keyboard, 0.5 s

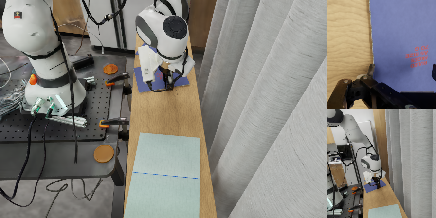R 8 708 712, -7 94 35, -17 -35 92, 85. Camera 748, 0 79 62, 100 0 0

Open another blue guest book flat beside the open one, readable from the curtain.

> d4 f2 w4 q1 x1
